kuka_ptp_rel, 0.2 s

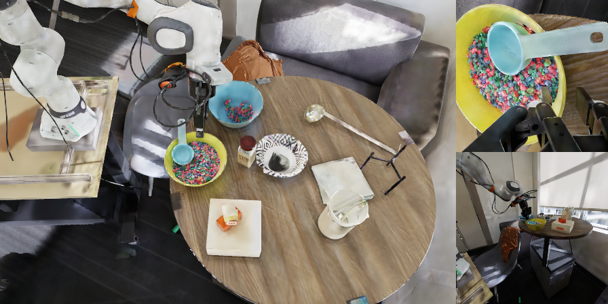R joints -5 2 -12 -115 -30 116 6, 521 -259 71, -8 -45 -89, 10 88 -46, 31. Camera 584 -793 840, 2 51 -86, 100 -3 0

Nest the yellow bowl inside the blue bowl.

PTP_REL {A1 -0.11, A2 0.30, A3 -0.13, A4 -0.36, A5 -0.13, A6 0.69, A7 0.17}
GRIP(32.2)
